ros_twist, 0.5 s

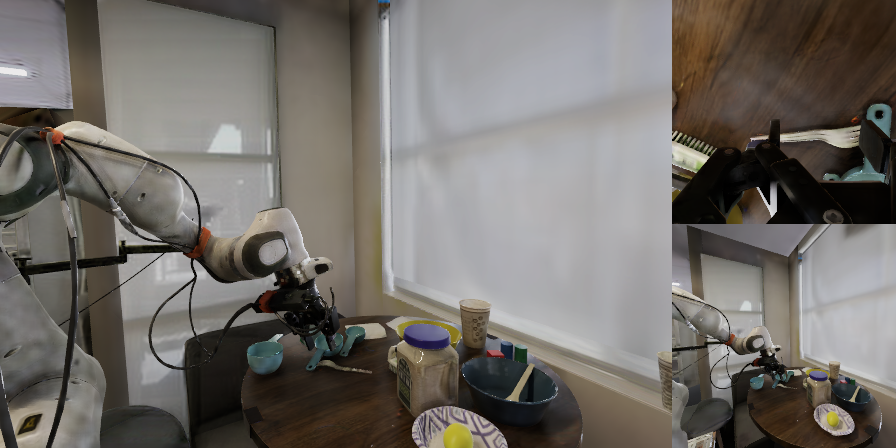R 460 144 86, 30 -7 -95, -51 83 -22, 61. Camera 165 -555 427, 44 90 -7, 90 -44 -2

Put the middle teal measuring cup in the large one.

twist: {linear: {x: 0.018, y: 0.111, z: -0.002}, angular: {x: 0.03, y: -0.05, z: 0.02}}
gripper: {position: 0.062}
